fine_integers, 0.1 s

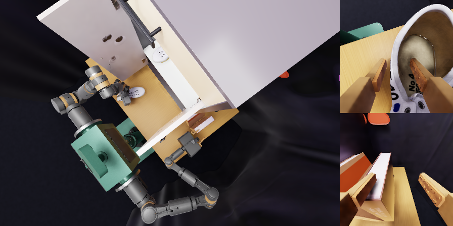R 513 -275 277, 97 -4 -26, -3 -100 1, 60. L 210 305 43, -36 12 -93, 31 95 0, 32. Camera 418 -63 1323, 2 3 -100, 79 -62 0
51316,-27468,27710,24678,-356,19002,5965,21036,30521,4330,-4254,-27264,-866,3178

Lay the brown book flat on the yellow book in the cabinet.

50940,-25930,29014,24661,-193,19107,5992,21034,30520,4330,-4255,-27263,-867,3226
